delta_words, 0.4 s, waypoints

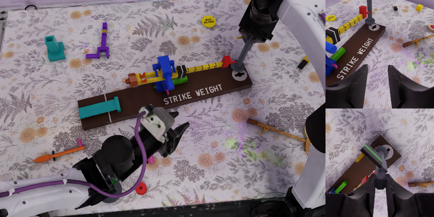R 222 616 489, 22 86 46, 87 4 -49, 16. L 34 651 272, 73 4 68, 68 -1 -73, 30. Camera 813, -1 91 42, 100 1 0

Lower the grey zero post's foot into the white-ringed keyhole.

R right 5 down 3 near 8 tipnear 2 ccw 1 tipright 1 close 16 L left 3 up 16 away 9 tipaway 5 ccw 3 tipright 5 open 1
